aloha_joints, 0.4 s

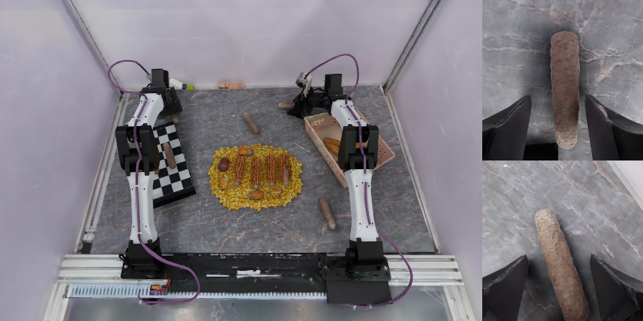R joints 1 161 136 -19 -54 -39, 634 -164 19, 41 83 -39, 90 -44 1, 64. L joints 1 149 130 -38 -7 -18, 604 331 19, 54 14 -83, 34 -94 7, 51. Camera -153 0 959, 49 4 -87, 1 -100 -4
[0.024, 2.608, 2.277, -0.663, -0.129, -0.310, 0.61, 0.019, 2.810, 2.377, -0.329, -0.945, -0.675, 0.76]

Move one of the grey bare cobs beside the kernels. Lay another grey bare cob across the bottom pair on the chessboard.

[0.020, 2.640, 2.280, -0.654, -0.137, -0.321, 0.13, 0.018, 2.830, 2.353, -0.325, -0.927, -0.675, 0.29]
